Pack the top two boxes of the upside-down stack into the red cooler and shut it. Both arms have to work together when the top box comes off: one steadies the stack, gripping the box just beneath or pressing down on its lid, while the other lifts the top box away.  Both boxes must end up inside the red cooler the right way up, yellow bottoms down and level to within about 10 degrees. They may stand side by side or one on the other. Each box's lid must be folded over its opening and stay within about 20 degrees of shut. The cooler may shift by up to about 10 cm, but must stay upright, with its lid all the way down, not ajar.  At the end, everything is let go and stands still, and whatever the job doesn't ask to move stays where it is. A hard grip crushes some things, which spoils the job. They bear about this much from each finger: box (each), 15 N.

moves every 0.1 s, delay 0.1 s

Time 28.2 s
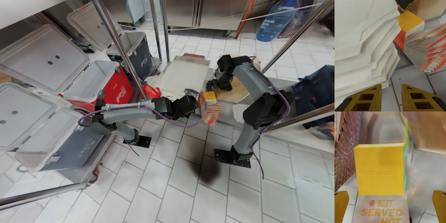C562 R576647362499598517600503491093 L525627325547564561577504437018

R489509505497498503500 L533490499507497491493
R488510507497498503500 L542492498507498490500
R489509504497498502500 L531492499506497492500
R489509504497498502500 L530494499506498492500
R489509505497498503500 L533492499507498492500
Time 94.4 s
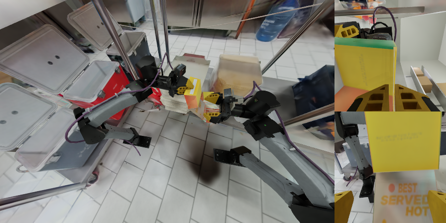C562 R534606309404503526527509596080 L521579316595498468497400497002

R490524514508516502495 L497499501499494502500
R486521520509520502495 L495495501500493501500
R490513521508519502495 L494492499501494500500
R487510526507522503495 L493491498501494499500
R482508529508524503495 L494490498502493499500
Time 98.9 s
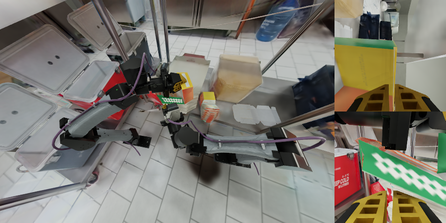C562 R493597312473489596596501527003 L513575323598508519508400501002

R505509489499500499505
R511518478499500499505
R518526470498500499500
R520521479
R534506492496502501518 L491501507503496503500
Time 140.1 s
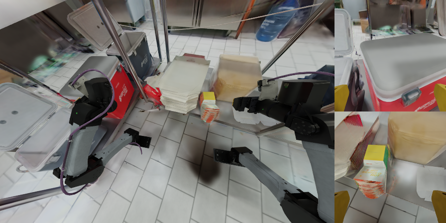C562 R589607317502564576600501496092 L395582325419511557557499582094

L497501495499498502500
L499502497
hold
L500502501
L500502502
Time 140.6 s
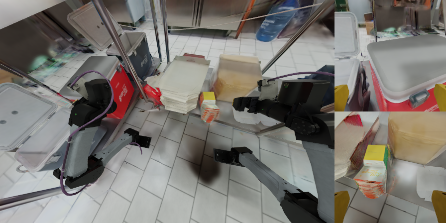C562 R589607317502564576600501496092 L394582323417510554555501584094

L501502502
L502500503
L502500503
L502500503
L502500503
L501500503
L501500502
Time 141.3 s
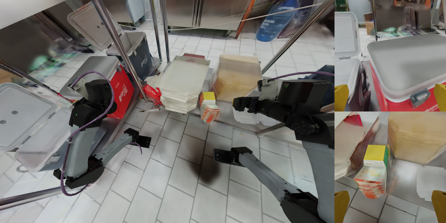C562 R589607317502564576600501496092 L394583323417510554555501584094

L501501502
L501501502
L501501502
L501501501
hold
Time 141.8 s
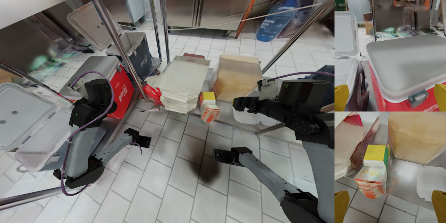C562 R589607317502564576600501496092 L394583324417510555555500583094

hold
hold
hold
hold
hold
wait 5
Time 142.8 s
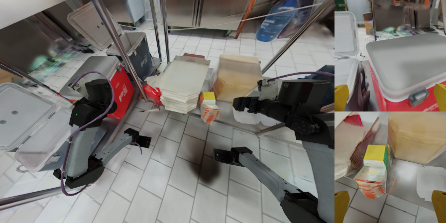C562 R589607317502564576600501496092 L394583324417510555556501583094

hold
hold
hold
hold
hold
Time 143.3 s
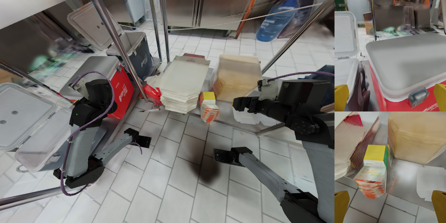C562 R589607317502564576600501496092 L394583324417510555555501583094

done
